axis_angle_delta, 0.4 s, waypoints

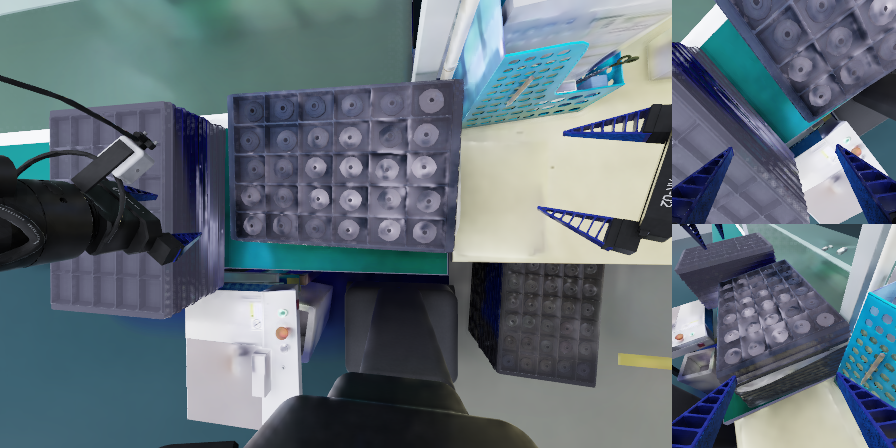R 356 -209 303, 26 86 -45, 94 -33 -9, 102. L 307 354 311, 10 -7 -99, -61 -79 0, 103. Camera 295 -2 721, -1 20 -98, -1 -98 -20

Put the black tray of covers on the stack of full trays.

done
